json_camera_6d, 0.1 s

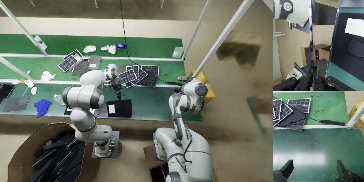R 341 -2 972, 3 0 100, 100 5 -3, 88. L -154 97 1156, 18 95 25, -8 -24 97, 5. Camera 1265, -1 -48 -88
{"right": {"position": [0.341, -0.002, 0.972], "rotation": [0.048, -0.999, 0.000, 0.998, 0.048, -0.035], "gripper": 0.088}, "left": {"position": [-0.154, 0.097, 1.156], "rotation": [-0.980, 0.194, -0.034, -0.081, -0.238, 0.968], "gripper": 0.005}}

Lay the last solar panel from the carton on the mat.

{"right": {"position": [0.341, -0.002, 0.972], "rotation": [0.048, -0.999, 0.000, 0.998, 0.048, -0.035], "gripper": 0.088}, "left": {"position": [-0.119, 0.091, 1.161], "rotation": [-0.983, 0.178, -0.034, -0.068, -0.188, 0.980], "gripper": 0.000}}
